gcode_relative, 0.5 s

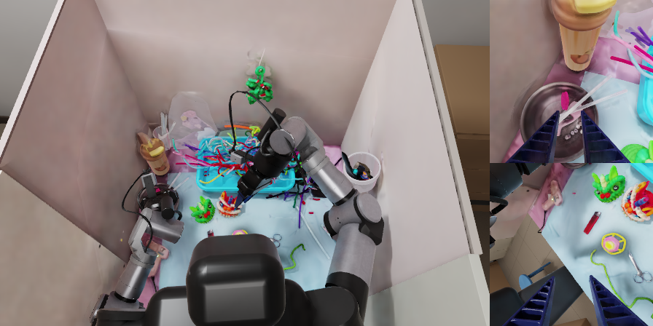R 360 -44 287, -27 54 -80, 52 -62 -59, 43. L 478 239 130, 70 19 -69, 26 -97 0, 29. Camera -20 -38 1319, 44 -2 -90, -7 -100 -1

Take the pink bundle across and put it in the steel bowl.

T1 G91 G1 X0.0 Y0.0 Z0.0 A0.0 B0.0 C0.0 S43.4
T2 G91 G1 X-0.1 Y-0.4 Z0.4 A0.0 B0.0 C0.0 S29.7
